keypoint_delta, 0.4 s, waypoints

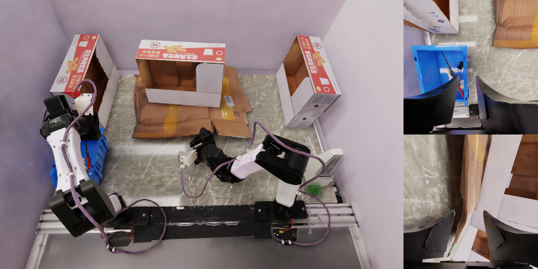R 33 863 494, -48 34 81, -18 -94 29, 67. L -373 760 441, 1 81 59, 100 -1 0, 40. Camera 943, 3 86 50, 100 -4 0

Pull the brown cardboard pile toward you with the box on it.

R496498499496494502498502497 L500500500505500500496500500
